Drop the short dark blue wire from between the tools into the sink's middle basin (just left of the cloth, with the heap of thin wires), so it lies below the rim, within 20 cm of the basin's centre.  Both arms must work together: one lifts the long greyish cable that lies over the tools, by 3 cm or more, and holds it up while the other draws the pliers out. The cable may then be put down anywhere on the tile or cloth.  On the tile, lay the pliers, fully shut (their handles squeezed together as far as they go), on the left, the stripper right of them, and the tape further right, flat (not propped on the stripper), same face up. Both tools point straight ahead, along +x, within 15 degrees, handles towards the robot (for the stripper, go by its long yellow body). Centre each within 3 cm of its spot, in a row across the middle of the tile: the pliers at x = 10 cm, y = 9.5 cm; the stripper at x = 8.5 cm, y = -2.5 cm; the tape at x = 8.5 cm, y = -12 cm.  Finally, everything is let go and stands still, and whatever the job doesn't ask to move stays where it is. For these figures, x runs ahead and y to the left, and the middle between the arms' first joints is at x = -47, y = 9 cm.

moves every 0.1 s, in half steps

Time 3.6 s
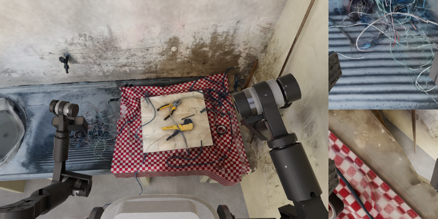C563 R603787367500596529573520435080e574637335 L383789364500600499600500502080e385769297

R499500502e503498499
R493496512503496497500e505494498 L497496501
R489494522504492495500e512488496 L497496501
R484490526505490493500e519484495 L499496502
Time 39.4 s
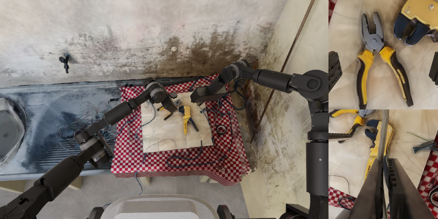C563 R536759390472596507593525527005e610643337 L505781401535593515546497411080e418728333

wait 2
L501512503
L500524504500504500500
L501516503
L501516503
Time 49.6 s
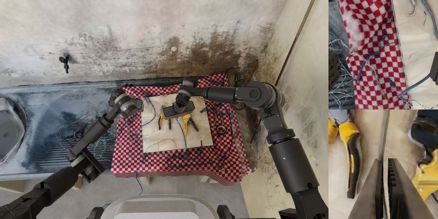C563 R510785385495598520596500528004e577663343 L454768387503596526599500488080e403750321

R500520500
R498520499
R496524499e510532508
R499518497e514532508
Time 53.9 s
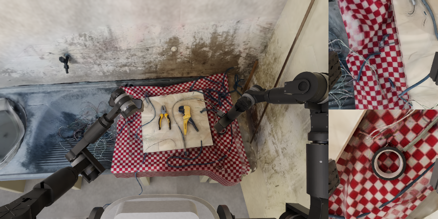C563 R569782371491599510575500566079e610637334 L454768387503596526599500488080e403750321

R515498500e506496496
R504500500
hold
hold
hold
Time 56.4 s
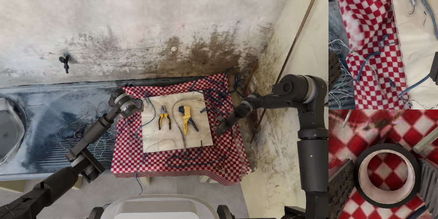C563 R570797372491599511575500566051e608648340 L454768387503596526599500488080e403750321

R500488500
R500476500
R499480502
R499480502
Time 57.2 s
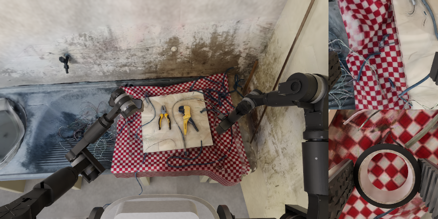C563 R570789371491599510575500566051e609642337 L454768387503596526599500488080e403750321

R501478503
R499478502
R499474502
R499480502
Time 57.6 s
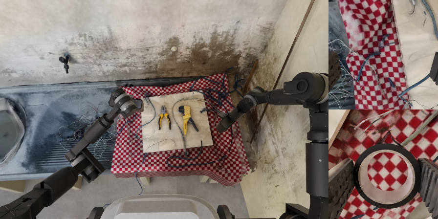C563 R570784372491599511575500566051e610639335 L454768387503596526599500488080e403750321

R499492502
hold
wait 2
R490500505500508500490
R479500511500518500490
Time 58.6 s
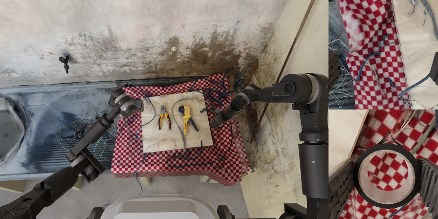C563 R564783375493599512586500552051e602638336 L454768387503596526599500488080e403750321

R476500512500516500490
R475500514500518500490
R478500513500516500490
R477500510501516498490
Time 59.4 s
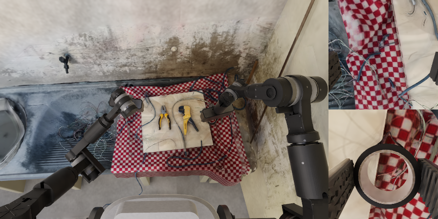C563 R555783380496599514596500526051e591639337 L454768387503596526599500488080e403750321

R478500513500516500490
R479502511500516500490
R474502511500516500490
R477502510501514498490
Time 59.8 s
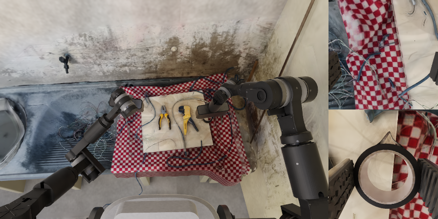C563 R550783383498599514599500514051e586641337 L454768387503596526599500488080e403750321

R479506511501516498490e493518508
R479510511500520500490e496524509
R477510508499516502490
R490518505
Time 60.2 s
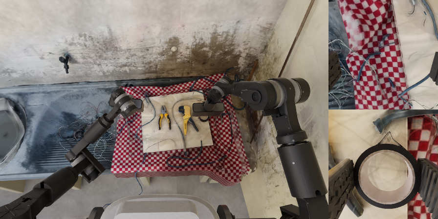C563 R546785385500599514600500502051e583644338 L454768387503596526599500488080e403750321

R496526500
R498520499
R500516500e513518510
R500518500e518520509
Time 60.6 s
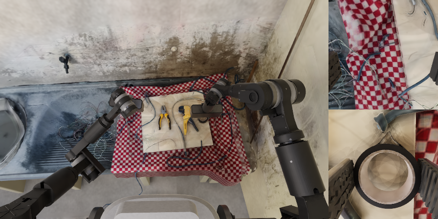C563 R546789385501599514600499503051e583648340 L454768387503596526599500488080e403750321

R496512499499500502514
R499504497499500502511
R500500500500500500506
hold
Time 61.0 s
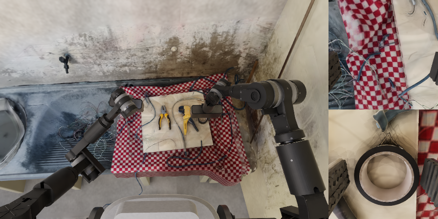C563 R546790385500599514600500502062e584649340 L454768387503596526599500488080e403750321

hold
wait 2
R500488500
R500476500
R499478502
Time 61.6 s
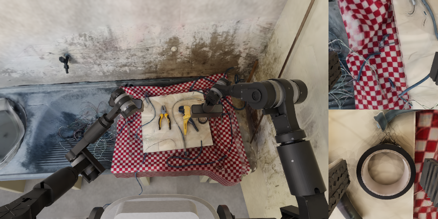C563 R546788385500599514600499503061e584647340 L454768387503596526599500488080e403750321

R499478502502500501518
R500474500500500500518
R500478500500500500506e520492497
R499478502e522492498
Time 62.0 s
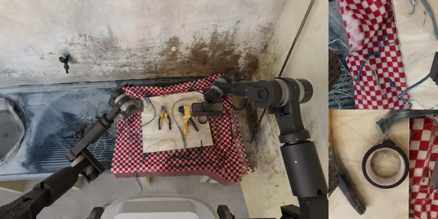C563 R546783384500599514600499503079e586645339 L454768387503596526599500488080e403750321

R499474502
R499478502
R499476502
R500474500
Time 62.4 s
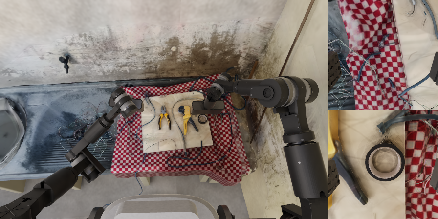C563 R546778385500599514600499503079e588642338 L454768387503596526599500488080e403750321

R499482502
R499492502
Re510504502
Re510504502
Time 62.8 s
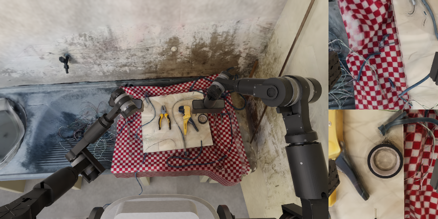C563 R545776385500599514600499503079e589641337 L454768387503596526599500488080e403750321

hold
hold
hold
hold
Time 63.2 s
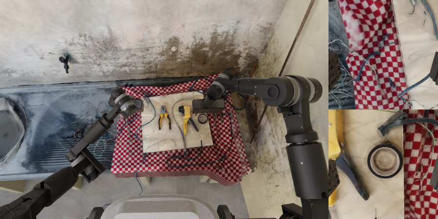C563 R546776385500599514600500503079e590641337 L454768387503596526599500488080e403750321

hold
hold
hold
hold
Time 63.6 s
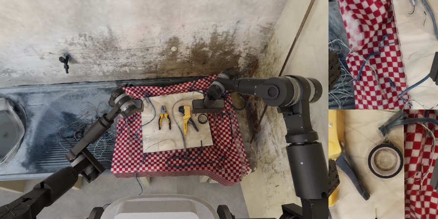C563 R545776385500599514600500503079e590641337 L454768387503596526599500488080e403750321

hold
hold
hold
hold
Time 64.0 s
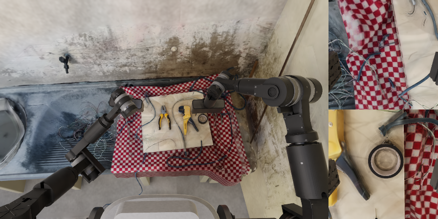C563 R545776385500599514600500503079e590641337 L454768387503596526599500488080e403750321

done
